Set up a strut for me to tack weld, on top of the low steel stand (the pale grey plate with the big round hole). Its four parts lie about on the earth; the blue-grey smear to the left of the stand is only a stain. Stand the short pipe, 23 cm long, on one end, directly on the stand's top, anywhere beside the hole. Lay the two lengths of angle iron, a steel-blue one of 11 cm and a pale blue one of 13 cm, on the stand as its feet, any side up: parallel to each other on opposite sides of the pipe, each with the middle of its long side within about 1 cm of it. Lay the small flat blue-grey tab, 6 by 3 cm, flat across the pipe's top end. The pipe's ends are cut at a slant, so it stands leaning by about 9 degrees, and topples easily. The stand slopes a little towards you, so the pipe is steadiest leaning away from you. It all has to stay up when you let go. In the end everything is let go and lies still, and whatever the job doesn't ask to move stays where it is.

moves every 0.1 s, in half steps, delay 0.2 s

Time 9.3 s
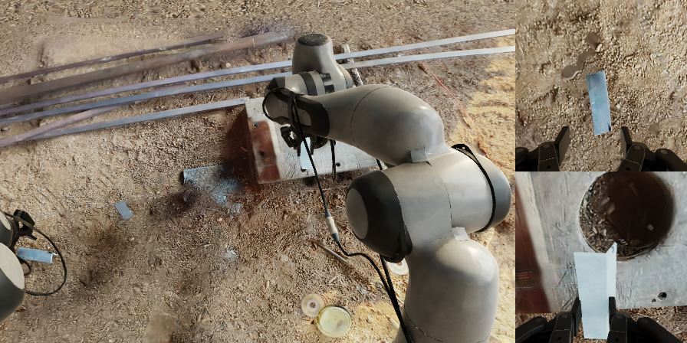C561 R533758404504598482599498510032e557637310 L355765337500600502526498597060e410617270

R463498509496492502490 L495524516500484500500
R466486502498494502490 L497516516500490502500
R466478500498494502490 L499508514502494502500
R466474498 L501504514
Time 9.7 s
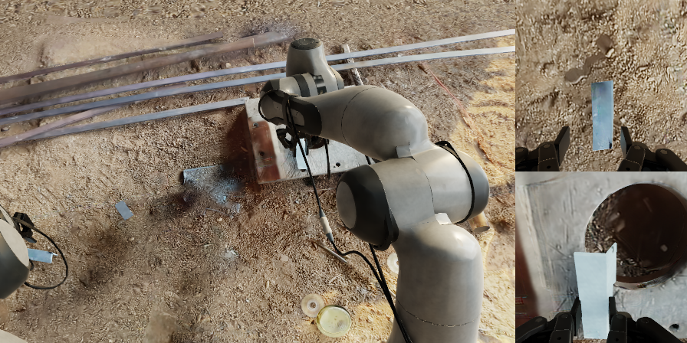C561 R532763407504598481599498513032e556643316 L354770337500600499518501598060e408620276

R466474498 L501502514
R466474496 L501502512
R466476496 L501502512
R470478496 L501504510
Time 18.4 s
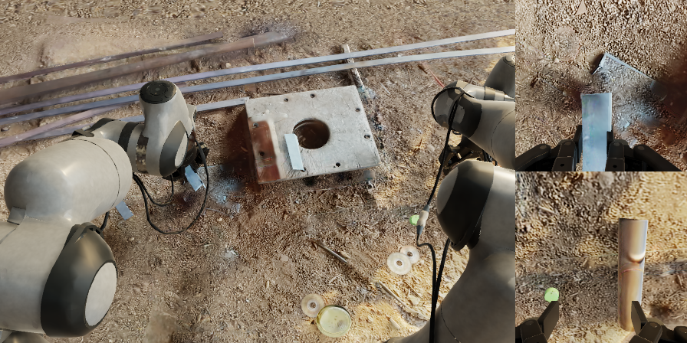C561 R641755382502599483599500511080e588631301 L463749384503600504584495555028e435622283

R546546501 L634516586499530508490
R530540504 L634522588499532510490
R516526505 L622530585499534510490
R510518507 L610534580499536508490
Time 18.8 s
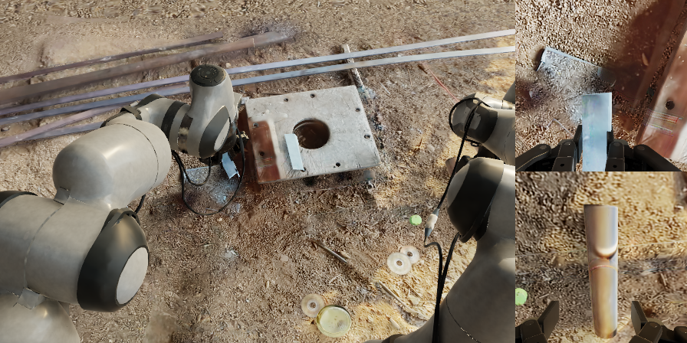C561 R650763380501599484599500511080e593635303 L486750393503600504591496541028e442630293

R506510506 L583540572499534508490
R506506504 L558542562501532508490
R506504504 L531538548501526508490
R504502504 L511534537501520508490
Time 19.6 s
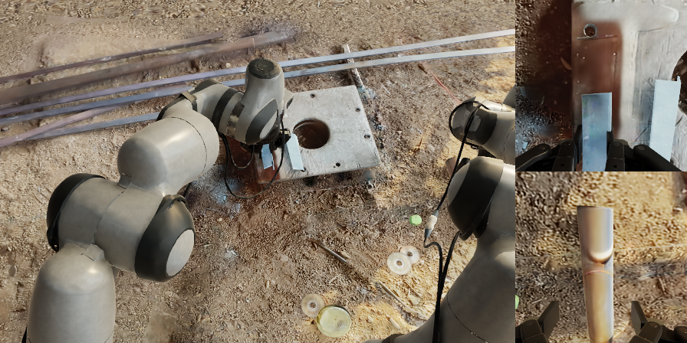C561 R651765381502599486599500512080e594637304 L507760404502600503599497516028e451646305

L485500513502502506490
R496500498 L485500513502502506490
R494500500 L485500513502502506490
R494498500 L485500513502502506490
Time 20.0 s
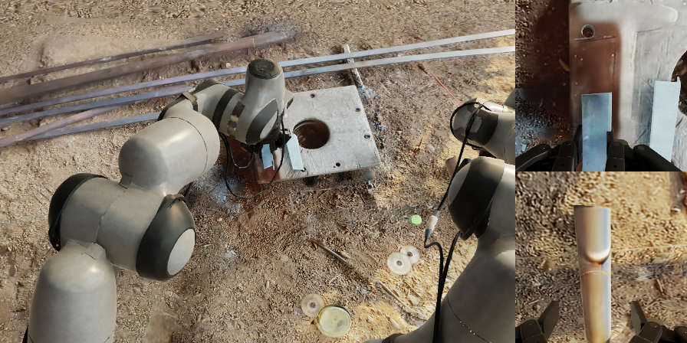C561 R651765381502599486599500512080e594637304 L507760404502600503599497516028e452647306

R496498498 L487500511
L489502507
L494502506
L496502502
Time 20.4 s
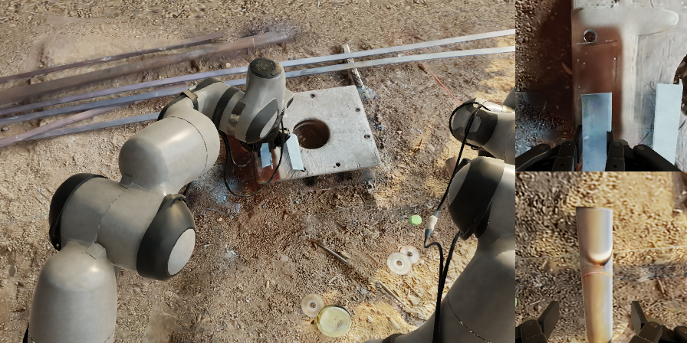C561 R651765381502599486599500512080e594637304 L506760406500600504599499514028e452647306

hold
R498496498
R498496498
R498496498
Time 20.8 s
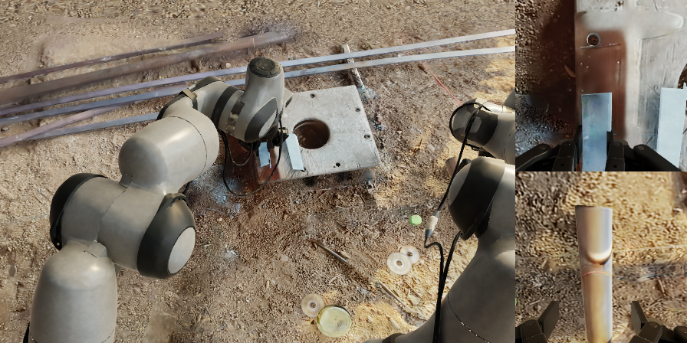C561 R651765381502599486599500512080e594637304 L505760406500600504599500514028e451648307

R498496498
R498496498
hold
hold
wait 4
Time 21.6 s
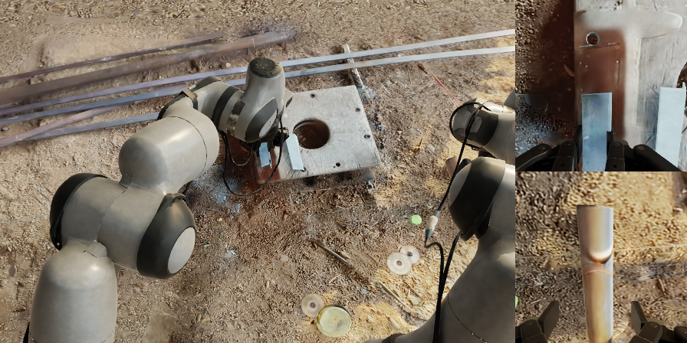C561 R651765381502599486599500512080e594637304 L505760406500600504599500515028e451648307

R502510502502500500500 L500500498
R502520502506498500500 L502504498
R500534500508496501500 L502506498
R500546498510496503500 L502506498
R500552496506496502500 L502508498
R502554498 L502508498
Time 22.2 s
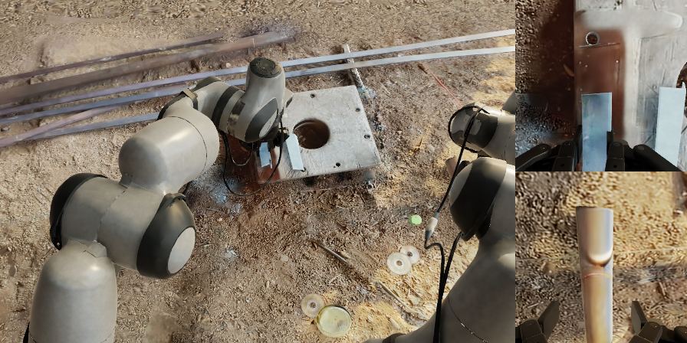C561 R651768381502599490599499513080e594637303 L506760406500600504599500515028e451648307

R504554502 L500508498
R504554506 L500510498
R503550508 L500510498
R505544508 L500508498
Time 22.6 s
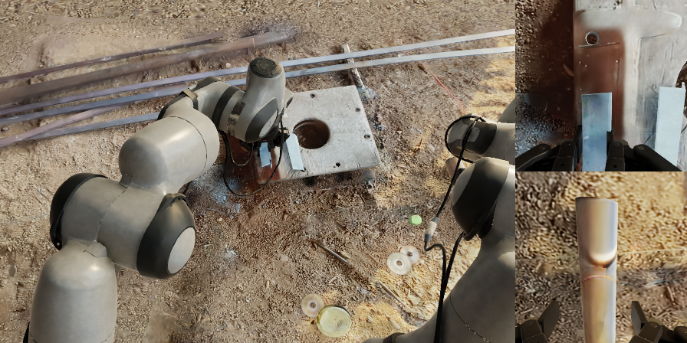C561 R650774379502600491599499514080e596638304 L506760406500600504599500515028e451648307

R505538508 L502506500
R507532511
R507526511
R507524511
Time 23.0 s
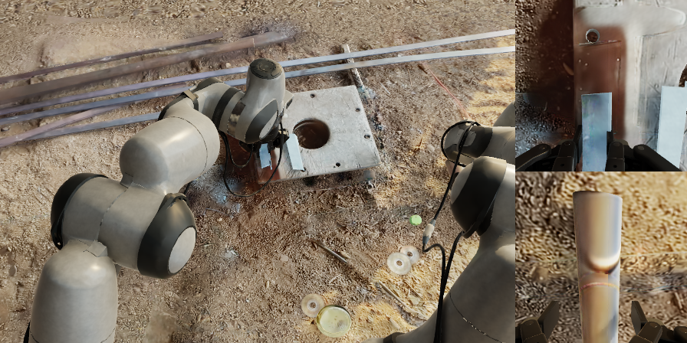C561 R650778379502600491599499514080e596640305 L506761405500600503599500515028e451648307

R507520513
R507518513
R507518513
R507516513
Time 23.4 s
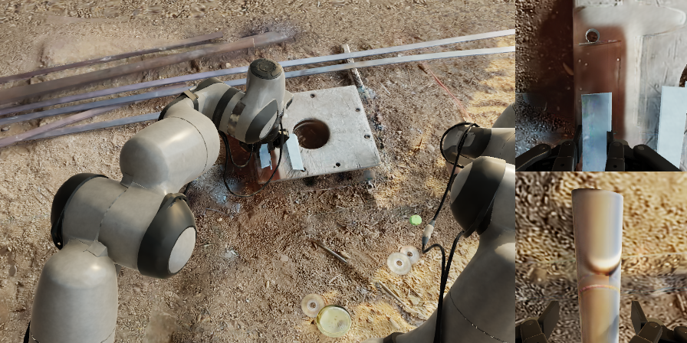C561 R650779379502600491599499514080e597640306 L506761406500600504599500515028e452648307

R507516513500498502460 L500500500500500500528
R509516511500498502460 L498500500500500500528
R507512511500500500460 L498500500500500502528
R506508506500500500460 L498500500500500502520
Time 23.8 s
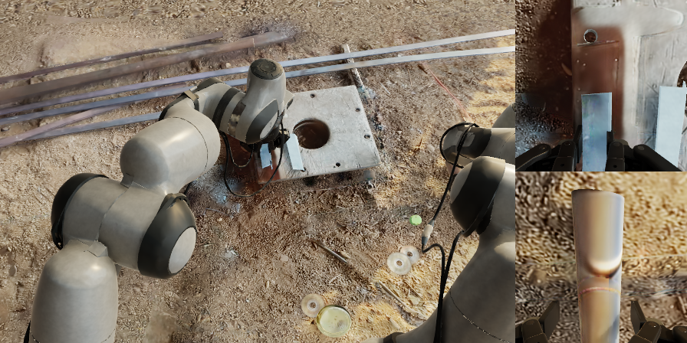C561 R650780380501600491599500514062e597641306 L506761406500600504599500515036e452648307

R502502502500500500460 L498500500500500500507
R500502502500500500460
R500502502500500500460
R500502502500500500460
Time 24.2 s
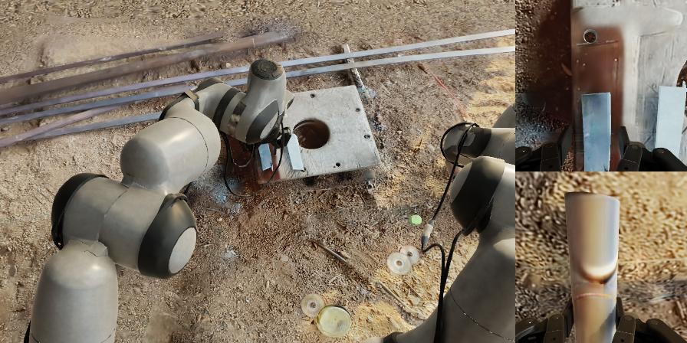C561 R651781380501600491599500514045e597642307 L506761406500600504599500515056e452648307

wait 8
R500494502 L500492498
R500484502 L498484498
R500464502 L490464493498494500500
R500442502 L481444491498488500500
R496404500 L448426474496480500500
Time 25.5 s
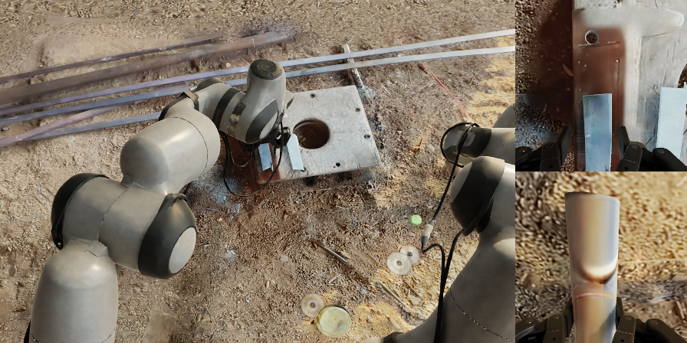C561 R651781381501600491599500514045e597642307 L506761406500600504599500515056e451647306

R490368497 L419414458494474500500
R462338499505510488490 L382418435494470498500
R436322499510518477490 L355426419494468498500
R402332497513528465490 L338442406494470498500
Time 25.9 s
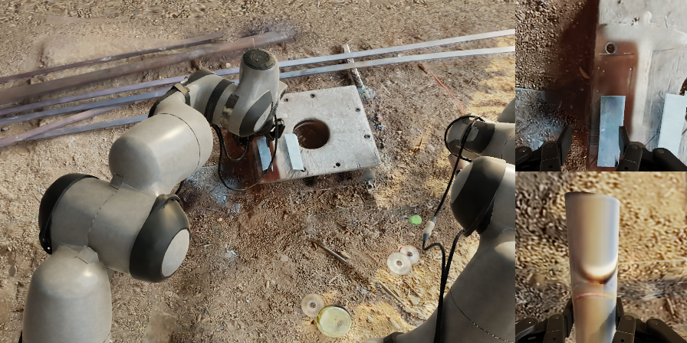C561 R652771383501600492599500514045e594638304 L497751406499600505597500525056e448641302

R380352489515534455490 L335454402494472496500
R365372486522538451490 L337466400496476496500
R357386486526538452490 L341474402496478496500
R355394485529536454490 L345480404498482496500
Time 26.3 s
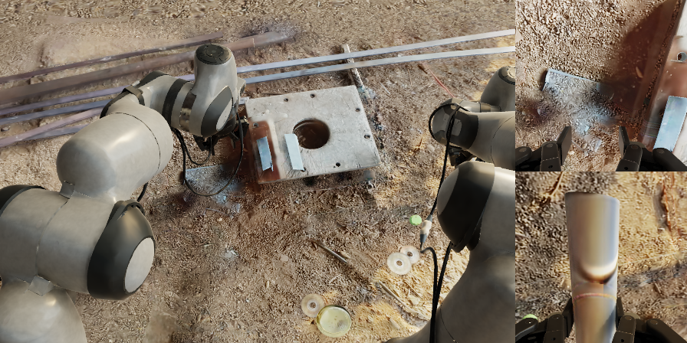C561 R637752389520598498598480498045e583627297 L472743396498600502592501540056e439628291

R356396490531534458490 L348484407498486496500
R360398496535532460490 L350488411498488494500
R364400498535532462490 L352488413500488494500
R368402500535530462490 L352490415500488494500
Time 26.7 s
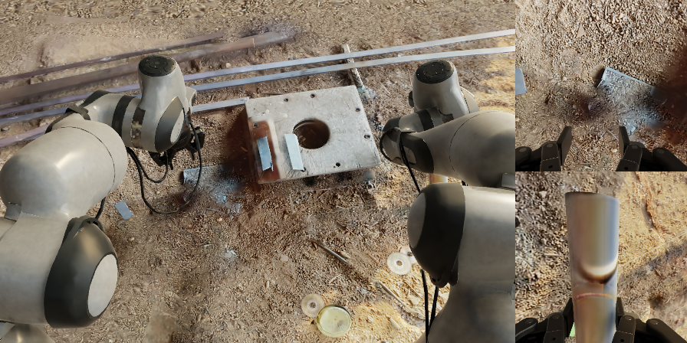C561 R613741393541591505589461477045e570620289 L446742385497600500587502549056e431620280

R367404504535528462490 L354492417500490494500
R367406508537526463490 L356494417500490494500
R368406516539526463490 L357496421502492496500
R372406523543524461490 L357496423502492496500
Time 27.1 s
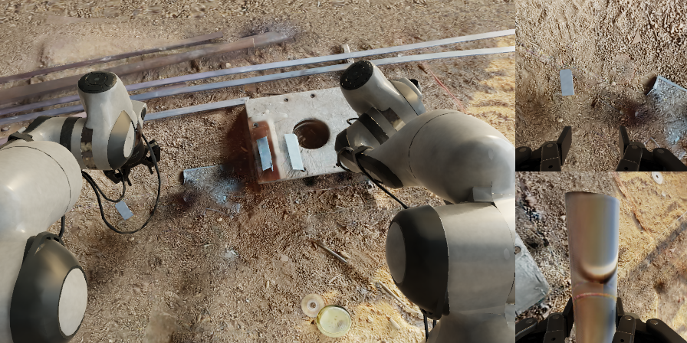C561 R590732395557582511577452458045e562618285 L421742374498600499583502556056e425616271

R373408531545522461490 L357498423502492496500
R373416539547522459490 L369498430502494496500
R370422545547522459490 L380498437
R366428550551520458490 L405498451502498498500
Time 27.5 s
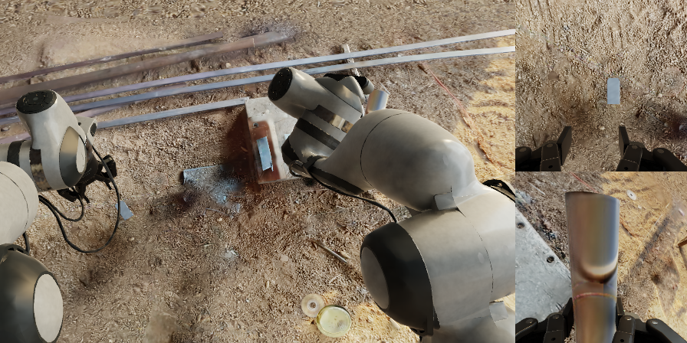C561 R567723397570569516563450441045e553619286 L396742363499600499579502561056e421614265

R364430556553520458490 L425498460
R366432556559518456490 L448498472
R365432558561516454490 L463496479
R376438555565514455490 L479496486
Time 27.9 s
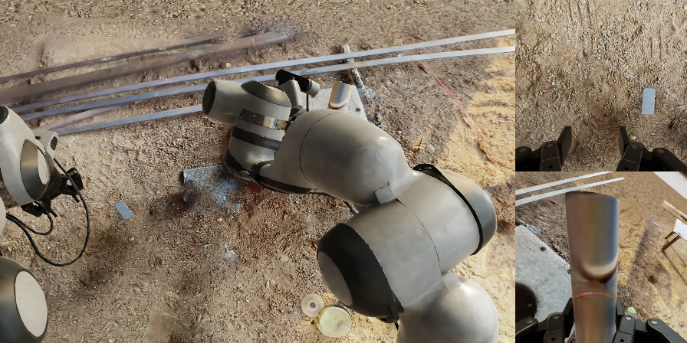C561 R544718401583552521548454425045e540628294 L381743356499600499577501564056e418614263

R384442552567512455490 L489494489
R406448547565510459490 L494494494
R425448543563506460490 L498494494
R449448536555504466490 L500494496
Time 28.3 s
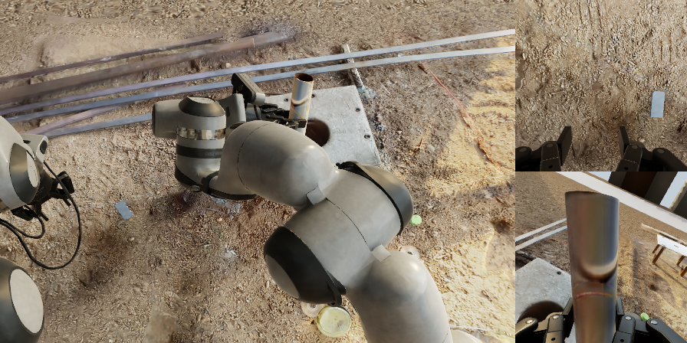C561 R523718406593527526534469411045e524644301 L378743355499600499577501564056e418614262

R464446531550502470490 L500494496
R476444524542500475490 L500494496
R482442521536498479490 L500494494
R489438515529498482490 L500494494
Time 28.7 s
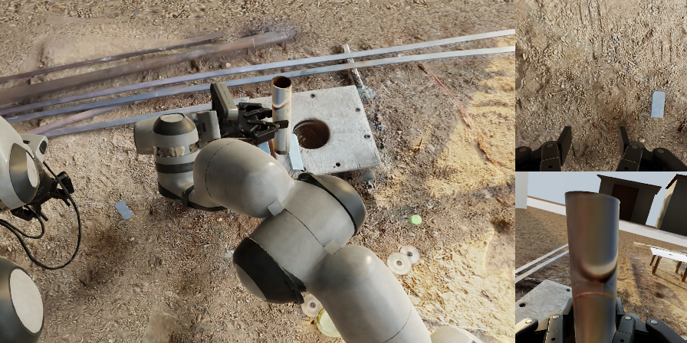C561 R518721408595514527530480407045e516656304 L378743355499600499577501563056e418614262

R491434513527498484490 L500494496
R491430511523496486490 L502496496
R491428511521496485490 L502498500
R491428509519496485490 L504500500
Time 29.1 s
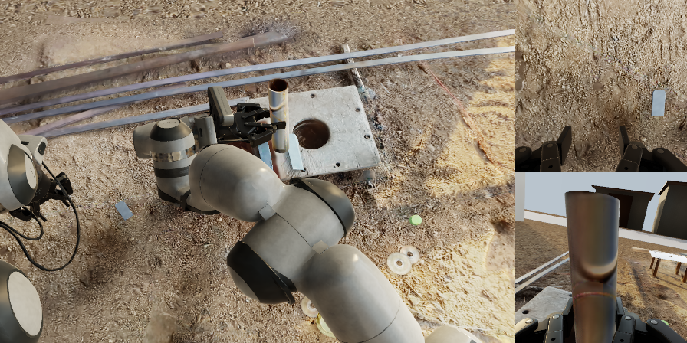C561 R518722409596511527528484405045e514660305 L378743354499600500578501562056e418613261

R493430508519496485490
R494442506515496489490
R496464502510496495490
R500480500504498498490
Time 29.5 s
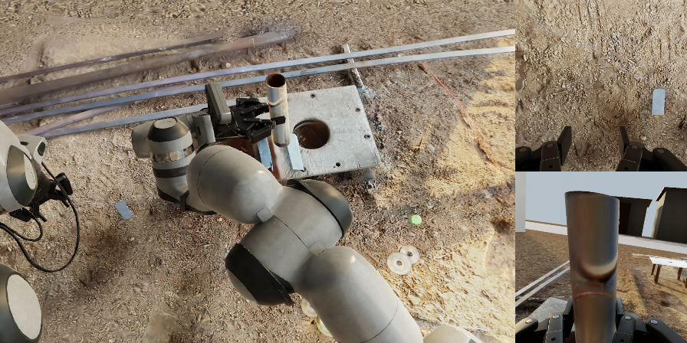C561 R517716410596504528528488405045e513661305 L378742354499600500579501562056e418613261

R504492498
R506496498
R506498498
R506500498
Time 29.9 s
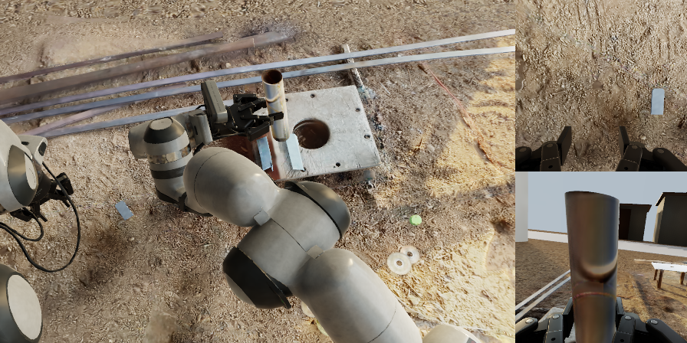C561 R516713410596502529529491405045e512661304 L379742354499600500579501562056e418613261

R504502498
R504504498
R502504500
R502504502
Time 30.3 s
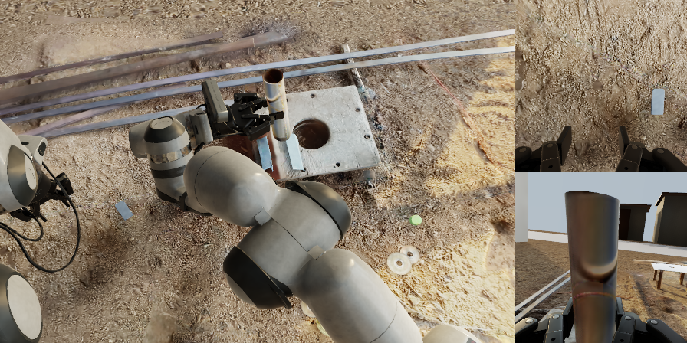C561 R517713410596502529529490405045e512660304 L378742354499600500579501562056e418613261

R500504502
R500504504
R500504504
R500504502
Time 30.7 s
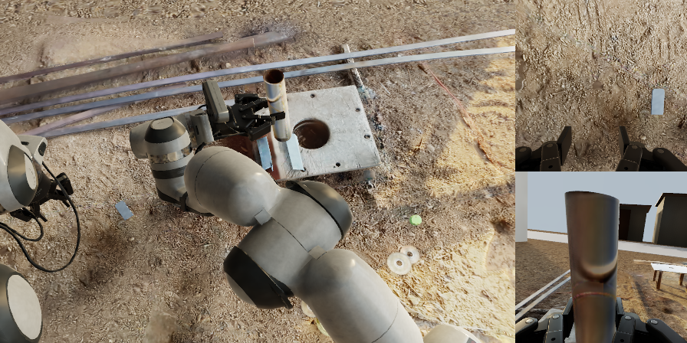C561 R517713410596502529529490405045e512659304 L379742354499600500579501562056e418613261

hold
hold
hold
hold
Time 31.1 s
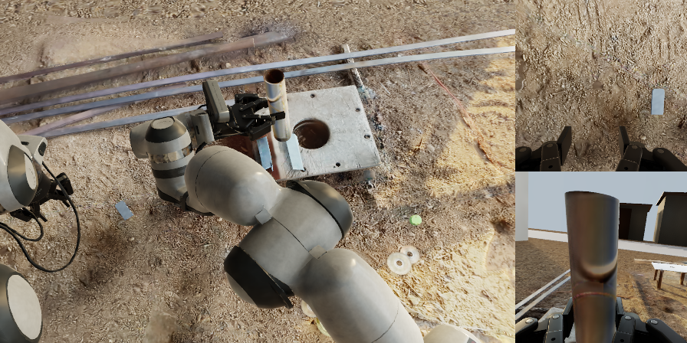C561 R517713410596503529529490405045e513659304 L379742354499600500579501562056e418613261

hold
R498510500
R496518500
R496538500
R496556498
R496572500
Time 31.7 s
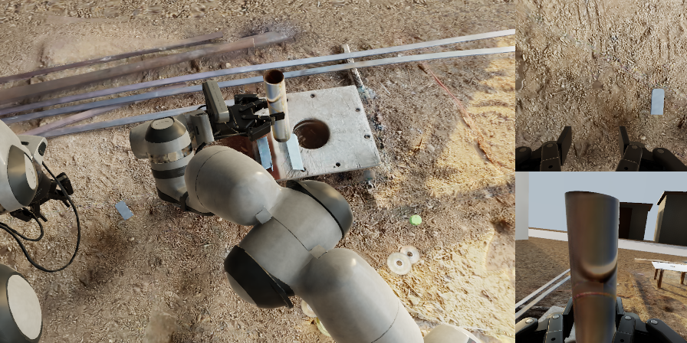C561 R516714410595503530530489405045e512660304 L379742354500600500578500562056e418613261

R496582500
R498580500
R496574500
R496562502504504502490
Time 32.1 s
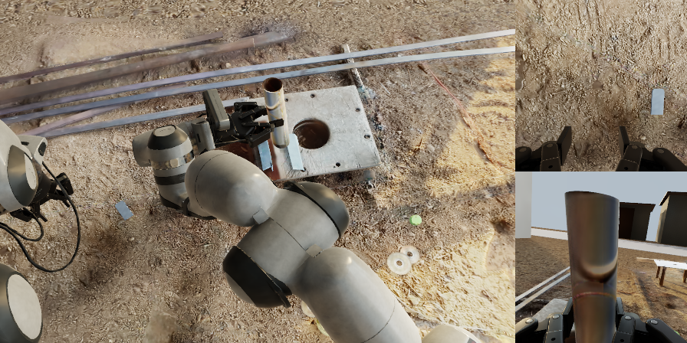C561 R516723410595502531531488406045e512663305 L379743354500600500578500562056e418613261

R494554502504506502490
R494546502504506504490
R496544500504506504490
R496542500504506504490
